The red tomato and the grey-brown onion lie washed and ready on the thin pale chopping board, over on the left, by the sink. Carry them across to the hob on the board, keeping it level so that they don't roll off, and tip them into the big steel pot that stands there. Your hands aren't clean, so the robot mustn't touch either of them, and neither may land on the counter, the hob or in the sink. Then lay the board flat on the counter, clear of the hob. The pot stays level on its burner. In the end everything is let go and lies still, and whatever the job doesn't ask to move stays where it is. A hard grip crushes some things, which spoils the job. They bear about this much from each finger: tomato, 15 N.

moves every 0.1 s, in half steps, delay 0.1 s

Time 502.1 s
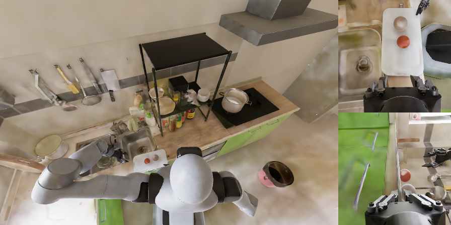C552 R477791341403498525502400499011e613755270 L410761343534594511530500404054e395624274

R500500500500500500494
R502498500500500500495
R502496500500500500495
R502492500500500500495
R500482500
R500472500
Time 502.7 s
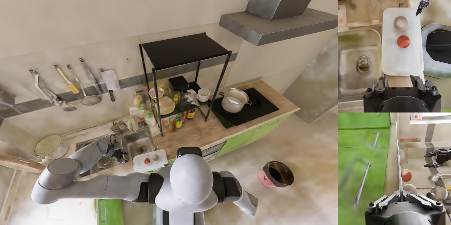C552 R477791341403499525500400499006e614755270 L410761343534594511530500404054e395624274

R500464502
R499458504
R499456504
R498458502
R498468502
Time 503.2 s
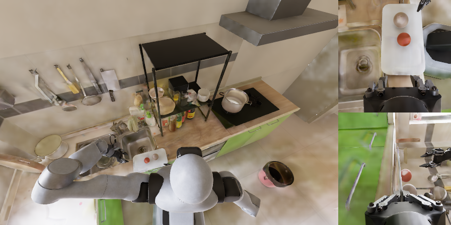C552 R477785341403500525499400499006e616753269 L410761343534594511530500404054e395624274

R500480502
R500488502
R500488502
R500488502
R500488502
R500490502
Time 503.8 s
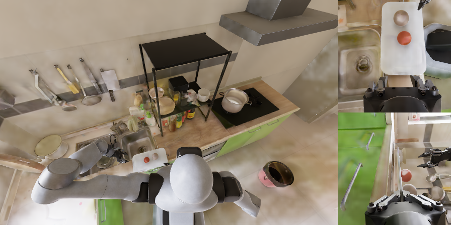C552 R477783341403500525500400499006e616753269 L410761343534594511530500404054e395624274

R500494502
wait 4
R504498501
R509496504
R519494506500504500495
R525492507
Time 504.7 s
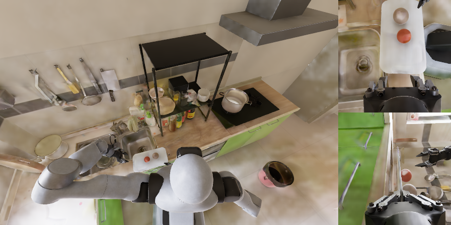C552 R479781342403499525501400499006e617752269 L410761343534594511530500404054e395624274

R527492507500506500495
R527492509500506500495
R525492507500506500495
R527492507
R527492507500504500495
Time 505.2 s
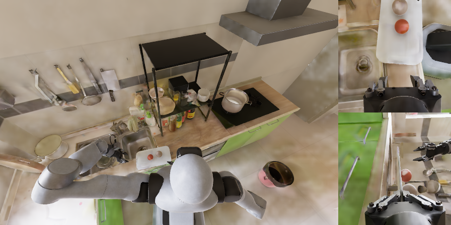C552 R485779344405498530501400499006e621748267 L410761343534594511530500404054e395624274

R527492507500506498495
R527492507500506500495
R527492507500506500495
R527494509
R527492507500504500495
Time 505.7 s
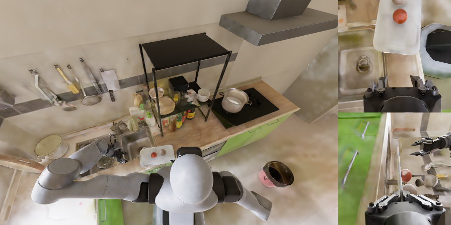C552 R492777346406499534501400499006e625743265 L410761343534594511530500404054e395624274

R527492507500506500495
R527494507
R527492507500504498495
R527492507500506498495
R527492507500506500495
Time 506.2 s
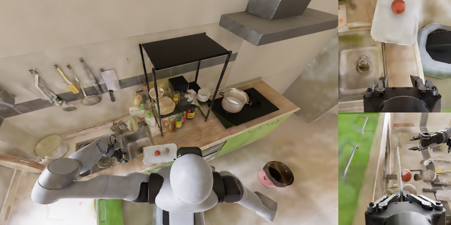C552 R499775348408499538501400499006e629738264 L410761343534594511530500404054e395624274

R527492507500504500495
R527494509500506498495
R527494507
R528492505502504500495
R529492507502506500495
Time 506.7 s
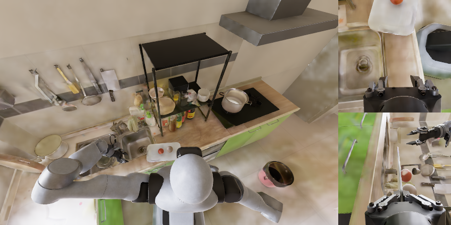C552 R506772349409499542501400499006e633732263 L410761343534594511530500404054e395624274

R527494507500506500495
R527494507500504498495
R527494507500504498495
R529494509500506500495
R527494507500506500495
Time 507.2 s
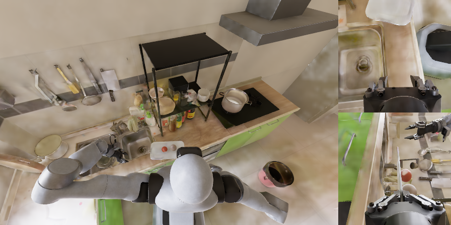C552 R513770351411498546501400498006e636727263 L410761343534594511530500404054e395624274

R527494507500506498495
R529494507
R529492507500504500495
R527494507500506498495
R527496507
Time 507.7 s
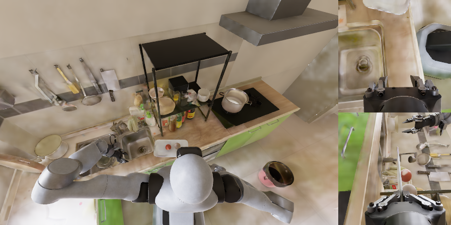C552 R520768353414498551501400499006e640720263 L410761343534594511530500404054e395624274

R527494507500504500495
R529494507500506500495
R529496507500506498495
R527494507
R527494507500504498495
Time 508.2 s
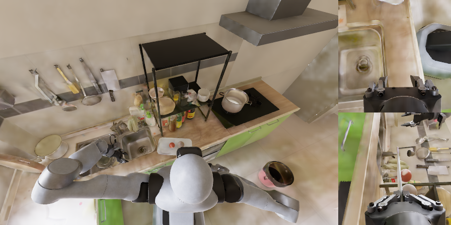C552 R527766355416498554501400499006e642714264 L410761343534594511530500404054e395624274

R527496507500506498495
R528494505500506498495
R527494507500506498495
R527494507
R527494507502504500495
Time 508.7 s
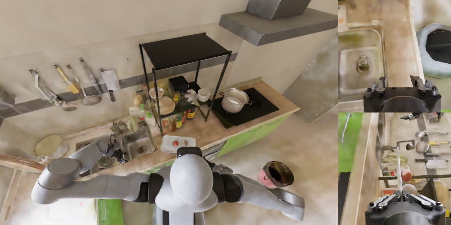C552 R534764357419499559501400499006e645707266 L410761343534594511530500404054e395624274

R529496507502506498495
R531500508500506498495
R529496507500504498495
R529496507500504498495
R529498507500504498495
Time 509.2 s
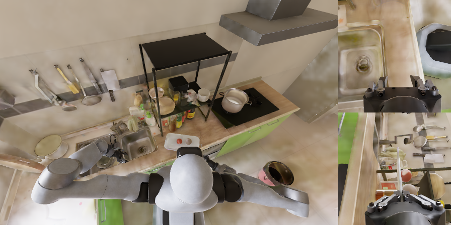C552 R541762359422498562502400498006e647700269 L410761343534594511530500404054e395624274

R529498507500504498495
R529498507501506496495
R529498507501506496495
R526496505
R526494505500502498495
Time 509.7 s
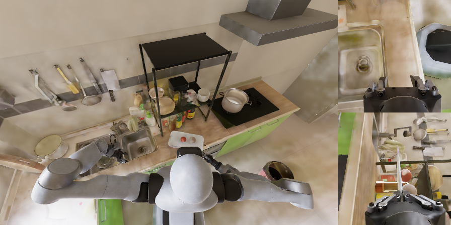C552 R548760361425498567501400498006e649690278 L410761343534594511530500404054e395624274

R526498505500504498495
R522502502498502498495e492454590
R526502503498504498495e490462567
R526498503501502496495
R528498505501504496495
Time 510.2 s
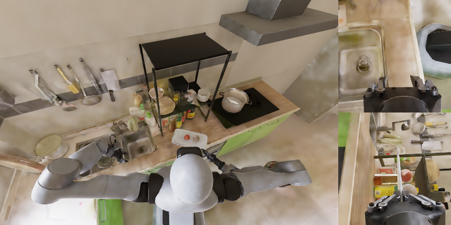C552 R555758363429498570502400499006e648679297 L410761343534594511530500404054e395624274

R527498507501504496495
R528496505500504498495
R528494505502504498495
R527496507501504496495
R529496507501504496495
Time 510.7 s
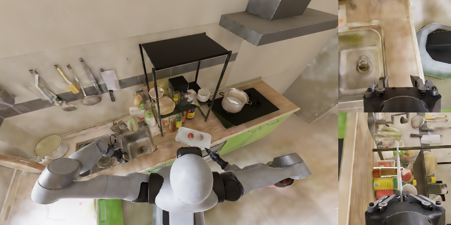C552 R562756365432498574501400499006e647673303 L410761343534594511530500404054e395624274

R527494507502504498495e499486494
R527496507500504498495e501490486
R529496507500504498495
R529496507500504498495
R529494507500504498495
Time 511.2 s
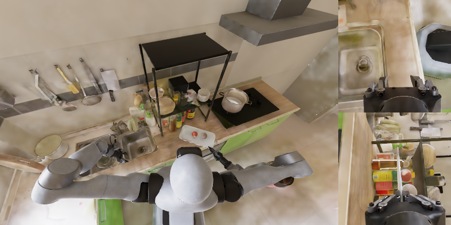C552 R568754367436498577501400499006e646669303 L410761343534594511530500404054e395624274

R529494507501504496495
R527494507503504496495e501490486
R527496507500504498495e504492478
R529496507500506498495
R531496508500506498495
